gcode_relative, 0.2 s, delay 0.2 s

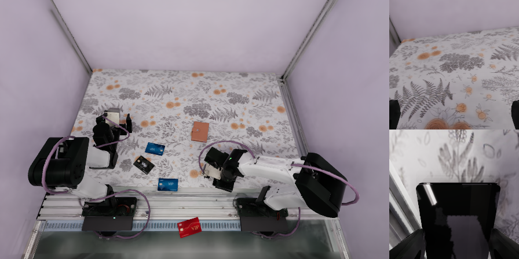R 105 -157 17, 0 -2 -100, 96 -29 0, 53. L 371 320 114, 97 8 -22, 5 -99 -13, 93. Camera -110 4 850, 49 -4 -87, 0 -100 4

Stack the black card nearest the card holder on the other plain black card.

T1 G91 G1 X-1.0 Y-0.3 Z0.0 A0.0 B0.0 C0.0 S63.9
